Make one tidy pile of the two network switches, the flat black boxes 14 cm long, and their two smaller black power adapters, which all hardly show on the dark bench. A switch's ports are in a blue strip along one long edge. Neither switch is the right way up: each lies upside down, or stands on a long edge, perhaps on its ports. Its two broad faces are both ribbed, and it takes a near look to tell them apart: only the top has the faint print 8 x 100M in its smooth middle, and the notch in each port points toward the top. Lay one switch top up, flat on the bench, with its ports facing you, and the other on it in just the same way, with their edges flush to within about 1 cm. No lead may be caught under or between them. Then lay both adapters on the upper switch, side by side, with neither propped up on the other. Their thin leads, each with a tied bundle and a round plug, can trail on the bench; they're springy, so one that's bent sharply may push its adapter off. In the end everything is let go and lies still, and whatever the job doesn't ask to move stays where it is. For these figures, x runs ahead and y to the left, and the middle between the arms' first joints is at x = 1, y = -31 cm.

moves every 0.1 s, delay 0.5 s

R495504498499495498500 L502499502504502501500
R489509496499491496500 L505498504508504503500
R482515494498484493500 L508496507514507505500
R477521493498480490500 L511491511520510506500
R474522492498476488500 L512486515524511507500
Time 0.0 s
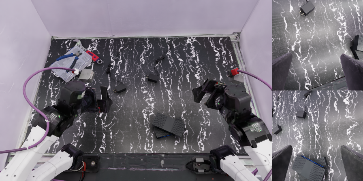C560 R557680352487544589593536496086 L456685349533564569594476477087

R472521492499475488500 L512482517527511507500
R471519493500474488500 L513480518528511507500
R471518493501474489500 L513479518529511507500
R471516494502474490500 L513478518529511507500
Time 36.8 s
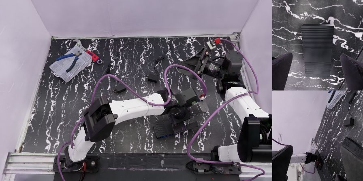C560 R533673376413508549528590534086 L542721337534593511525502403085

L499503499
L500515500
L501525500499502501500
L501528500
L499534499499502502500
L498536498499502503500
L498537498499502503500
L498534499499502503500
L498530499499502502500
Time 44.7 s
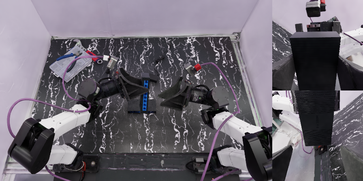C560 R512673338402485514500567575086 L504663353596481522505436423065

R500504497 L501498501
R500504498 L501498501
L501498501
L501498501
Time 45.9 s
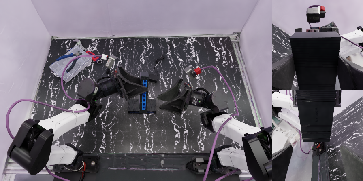C560 R512674336403483514500563578086 L503661353595479522504437423065

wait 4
R491499500499499499500
R484497500
R484497501
R485494507
R487492511
R486492510500502500500
R487494509
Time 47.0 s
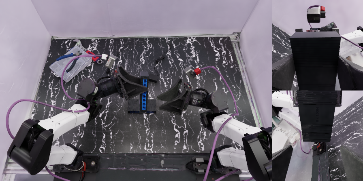C560 R511674335402483513499563578086 L503661353595479522504437423065

R490496510
R491498511
R490497510
R488496509
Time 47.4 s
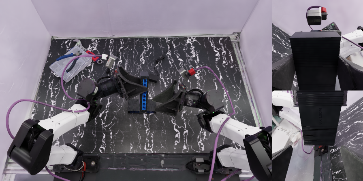C560 R506674334402483511498563578086 L503661353595479522504437423065

R490496509
R493496509
R496498509
R496498508
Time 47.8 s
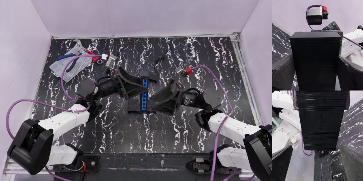C560 R504673334402483511498563578086 L503661353595479522504437423065

R497498507
R497498507
R497498506
R498499504
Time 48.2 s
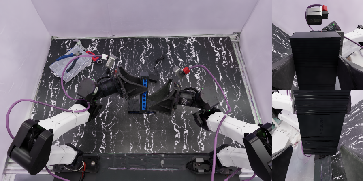C560 R502673335402483511498563577086 L503661353595479522504437423065

R499499502
hold
hold
hold
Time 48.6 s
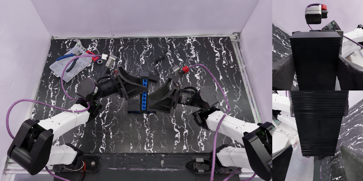C560 R501672336402483512499563577086 L503661353595479522504437423065

R496498500
R493498500
R490498501
R493500501
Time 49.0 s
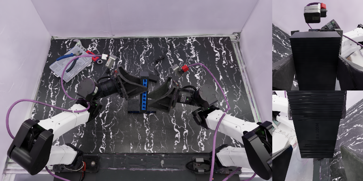C560 R501672337402484513500564577086 L503661353595479522504437423065

R494500502
R493499502
R491498502
R492499502
R496501502
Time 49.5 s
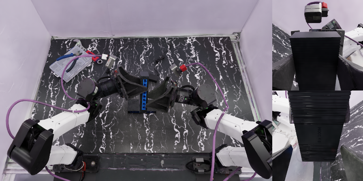C560 R499671337402483512499563578086 L503661353595479522504437423065

R499501502
hold
hold
hold
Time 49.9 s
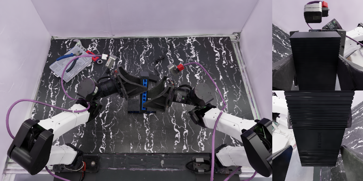C560 R497671337402484512499563578086 L503661353595479522504437423065

hold
R500500500500500500460
R500500500500500500460
R500500500500500500460
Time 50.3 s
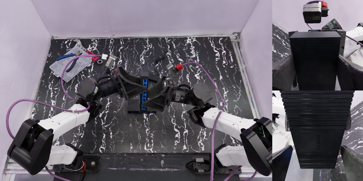C560 R496671337402484512499563577086 L503661353595479522504437423065

R500499499500499500460
R500500499500500500460
R500500499500500500460
L500501500500499500522
L500500500500499500522
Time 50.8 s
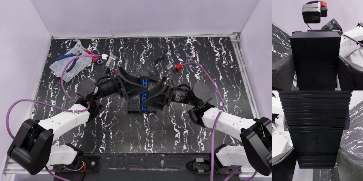C560 R496671338402484513500563577065 L503661353595479522504437423065

L500500501500499500521
L499501500
R500497499
R500497499
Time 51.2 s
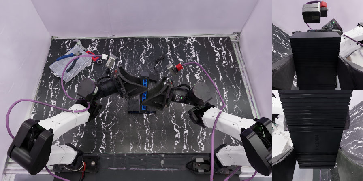C560 R496671338402484513500563577065 L503661353595479522504437423065

R500497500
R510501504501501500490 L491504496
R520505507501502498490 L481507493
R512510518501504494490 L474509490
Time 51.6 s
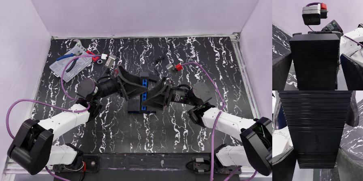C560 R496672337402485513500564577065 L503661354595479523505437423085

R502515527501506490490 L469512488
R490519530501506487490 L472512486498503500500
R483523535501507484490 L472515486498503501500
R481529538501508481490 L472517486497502502500
R482531532500507481490 L474517487498501502500
R483536530501506478490 L475522491498496506500
R484540529502506476490 L475527497498491510500
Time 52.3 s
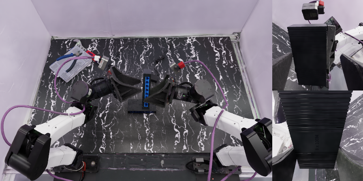C560 R498674343402489517506563577065 L496661353594478525507438421085

R489533522502504480490 L481527499497492509500
R491536518503502478490 L481533504496490513475
R494538516503501476490 L482542509493489515475
R494538515505499473490 L478549512492486519482
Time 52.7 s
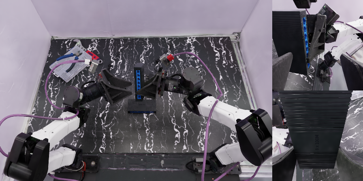C560 R492680354403504523521559578065 L487664352594479527509439421085

R495540513505497471490 L476549512492486521500
R500541507504495470490 L475551513492486523500
R504541504504493470490 L474551515492486525500
R508540500503492471490 L474546515493487527500
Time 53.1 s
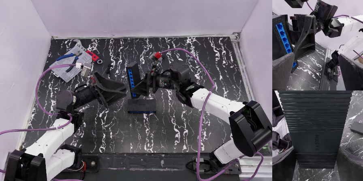C560 R487689361407523528536552577065 L481665352592484536521444420071

R510538497503490471490 L473542513494489528500
R513534494502488471490 L472542512494491529500
R514531492502487472490 L471543510493493529500
R516527490502486473490 L471544509492496530500
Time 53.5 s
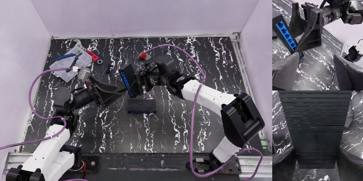C560 R484700366415545529547537581065 L474675355588501548542449425061

R519526488501485473490 L472544508491498530500
R520524487500484473490 L472542507491500530500
R521522486499483473490 L472540506491502529500
R523519484498482474490 L471538505491505528500
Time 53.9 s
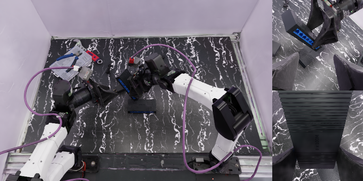C560 R485710367428565524547520586065 L467683360578523558562461432061

R525517483497482474490 L471536504490506528500
R527515482496481475490 L472535503489509527500
R527513482496481476490 L474532502489510525500
R523511483495486481490 L480525499491508518500
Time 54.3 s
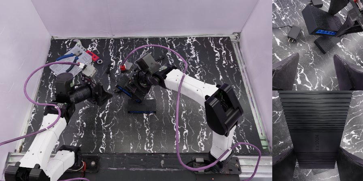C560 R489717366443580519539506592065 L460693364566547559573477436061

R522509483495487482490 L482522497492508515500
R520508484494488484490 L484519496492508512500
R519507486494488485490 L485517499492508511500
R516507487494491488490 L488514498493505508500
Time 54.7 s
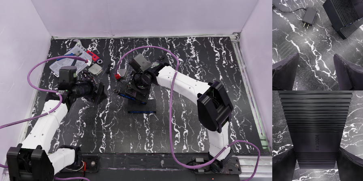C560 R494721363460591512523497597065 L454702368553567551574493433061

R515509487494494491490 L491511495493504505500
R513510488494496493490 L493508494494503504500
R511512489495496494490 L494507496494503503500
R510515488494497493490 L495509497494503502500
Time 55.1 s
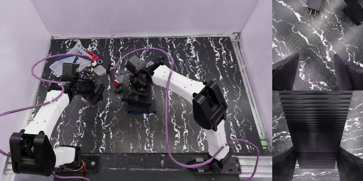C560 R498722361473596507510495599065 L450708370545578543569501427061

R511517487494497493490 L495510496494503502500
R511518486493498493490 L495509496494502501500
R511515487493498494490 L497506495495501500500
R510512488494499495490 L498504495496500499500
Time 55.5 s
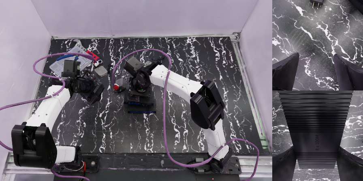C560 R500723360479598505503495600065 L447711370541583539565504424061

R510511488494500496490 L499503495496500499500
R510510488494500496490 L499503495496500499500
R510510487494500496490 L499503495496500498500
R509509488494500496490 L500503495496499498500
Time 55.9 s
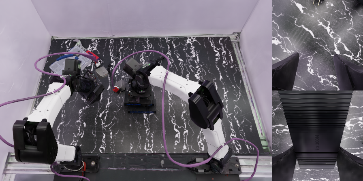C560 R501725360481598505500495600065 L446713371539585536562505422061

R508508489494500497490 L501503496497500498500
R505505491495500498490 L503501497
R503504493496500499490 L503500498
R502502495497500499490 L503499499
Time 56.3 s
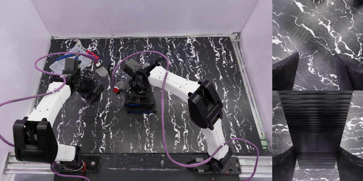C560 R501726360482598504499496600065 L446713370538585535562505422061

R501501497 L502499500
L502499501
hold
hold
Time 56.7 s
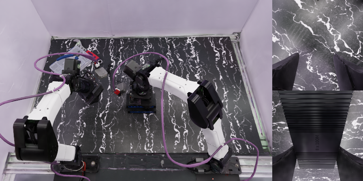C560 R503727358485599501499498600065 L445714370538586533563503422061

R499499502
R499499502
R499499502
R499499502
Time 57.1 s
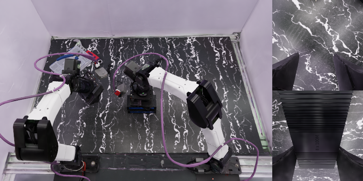C560 R504728356486599499499501600065 L446714369539586533562501422061

R499499501
R499499501
R499499501
R499499501
R499499501
hold
R499499501
R500503502
R500507502502501501490
R500507502
R501510501
R501508502
R501509503
R501510502
R501511502
R501509501
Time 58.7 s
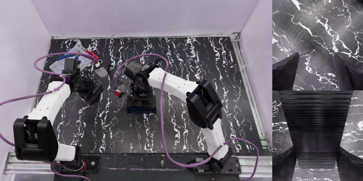C560 R504730356485599499499501600065 L446714369539586533562501422061

R500506502
R500504502
R501504502
R501504501
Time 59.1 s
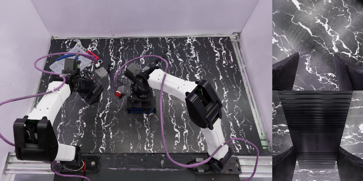C560 R504732356485599499499501600065 L446714369539586533562501422061

R502504501
R502503500
R502502501
hold
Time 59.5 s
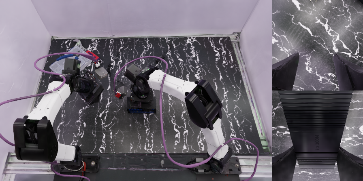C560 R503733357484599500499500600065 L446714369539586533562501422061

hold
hold
hold
R501500500501500500522
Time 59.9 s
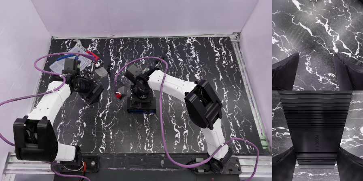C560 R503734357484599500499500600065 L446714370539586533562501422061

R500500500501500501522
R500500500501500501521
R500497500
R498495501
R499495500
R500495500
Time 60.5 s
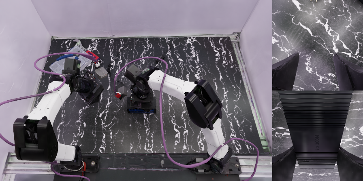C560 R504734357485599500499500600075 L446714370539586533562501422061

R500485500
R500475500
R499463499
R499453500
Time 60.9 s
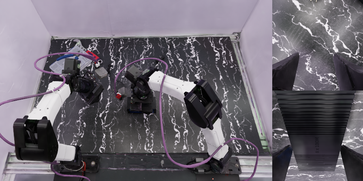C560 R504735357485599501499499600086 L446714370539586533562501422061

R506456506500503501500 L511503509500502500500
R515463510499505502500 L522506517500504500500
R527480518498509503500 L531509526500506500500
R534492527497513504500 L536510528500507500500
R534498533498514507500 L534509530501506500500
R523501522498510506500 L523504522502503500500
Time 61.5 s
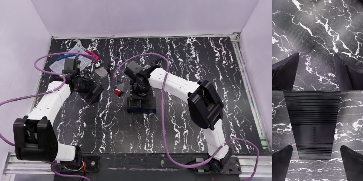C560 R502727358482598503499497600086 L446714370539586533562501422061

R518504521499509507475 L523504521502503500500
R513503522500508508475 L522504520501503501500
R514503524500509509482 L525505522501504501500
R516502525500509509500 L523507519501504501500
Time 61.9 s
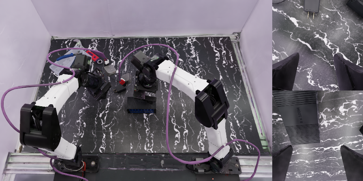C560 R509720365480598505509496600086 L456717376542586528556500417061

R511501519500507507500 L514505511
R506501513500505506500 L511503509500501500500
R502502510500504506500 L510501509500501500500
R503503510499504506500 L511502509
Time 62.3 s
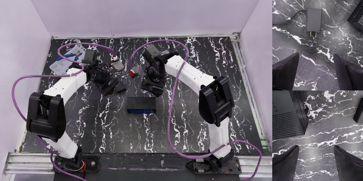C560 R516722372477597507520498598062 L464718383544586527551501414061

R505503510499504505500 L511503506500502500500
R505502510499504505500 L509504503
R503503509499503505500 L508503504
R503504508499503505500 L509502505500501500500
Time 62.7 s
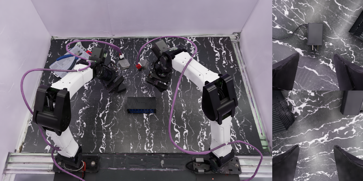C560 R521722378474596510528497596061 L469720387544586526548502412061

R503504508499503504500 L509502505
R502504506499503503500 L507501503
R500504504498502503500 L504501501
R498504502498501503500 L502501500
